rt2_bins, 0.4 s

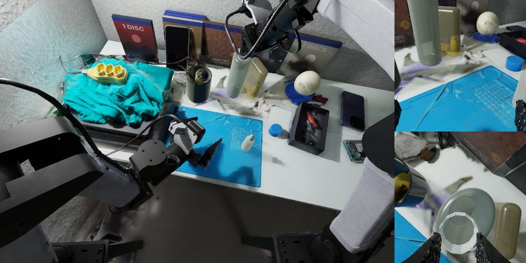R 480 -161 195, 42 22 -88, 46 -89 0, 31. L 296 -44 82, 67 -73 -12, -74 -67 0, 93. Camera 48 -1 549, 47 -3 -88, -4 -100 2

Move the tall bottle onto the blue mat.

0 129 128 138 129 127 127 108 128 128 128 128 128 128 0
